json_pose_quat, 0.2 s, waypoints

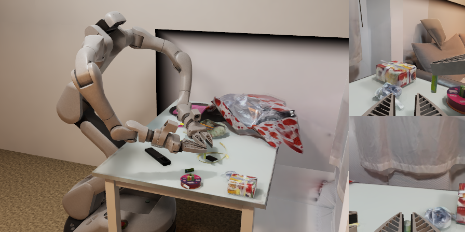R 574 -240 121, 88 37 -29, 36 -93 -10, 9. L 570 -141 99, 63 -76 -17, -77 -64 1, 25. Camera 975 -1732 845, -32 88 -34, 94 34 0
{"right": {"position": [0.574, -0.240, 0.121], "rotation": [0.149, -0.795, -0.118, -0.575], "gripper": 0.009}, "left": {"position": [0.570, -0.141, 0.099], "rotation": [0.275, 0.694, -0.322, 0.582], "gripper": 0.025}}

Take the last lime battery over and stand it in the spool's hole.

{"right": {"position": [0.522, -0.274, 0.109], "rotation": [0.116, -0.795, -0.090, -0.589], "gripper": 0.005}, "left": {"position": [0.554, -0.120, 0.118], "rotation": [0.275, 0.693, -0.322, 0.583], "gripper": 0.026}}
